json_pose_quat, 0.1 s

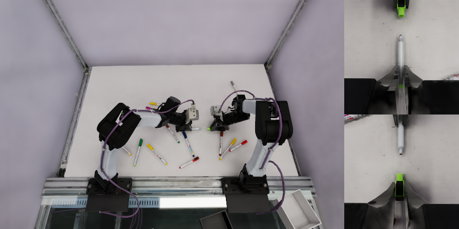R 290 -185 19, -3 84 -54, 100 2 -2, 13. L 290 -74 21, 0 -83 -56, -100 -1 2, 8. Camera -171 6 960, 50 1 -87, 0 -100 -2
{"right": {"position": [0.290, -0.185, 0.019], "rotation": [0.348, -0.618, -0.624, -0.327], "gripper": 0.013}, "left": {"position": [0.290, -0.074, 0.021], "rotation": [0.335, 0.632, -0.617, 0.327], "gripper": 0.008}}

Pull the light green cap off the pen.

{"right": {"rotation": [0.349, -0.618, -0.623, -0.328], "gripper": 0.000}, "left": {"rotation": [0.335, 0.631, -0.618, 0.328], "gripper": 0.000}}
